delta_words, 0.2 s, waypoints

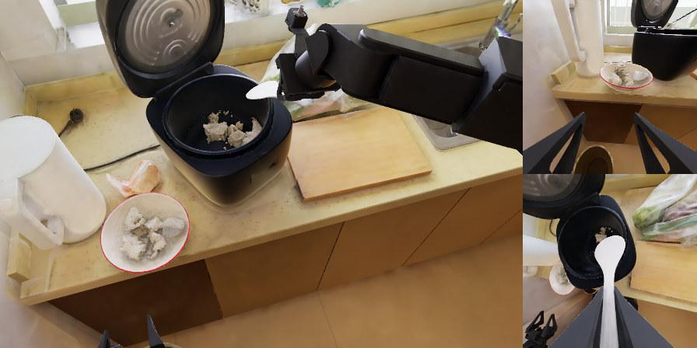R 42 475 493, -40 85 33, 88 27 38, 15. L -227 683 138, -33 24 91, 94 0 34, 70. Camera 773, 0 83 56, 100 0 0

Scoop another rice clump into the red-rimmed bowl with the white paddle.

R right 64 down 22 near 14 tipaway 3 ccw 3 tipleft 2 close 15 L right 0 open 1
